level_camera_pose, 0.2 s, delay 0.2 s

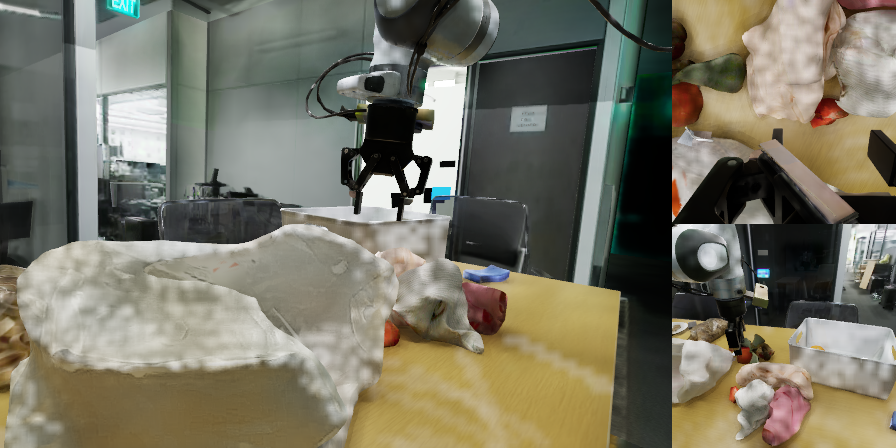R 72 58 630, -6 100 3, 95 7 -30, 66. Camera 254, 1 12 99, 100 -6 0
R518515408494600503595507470066

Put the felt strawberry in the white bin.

R523529389495599515597509476065
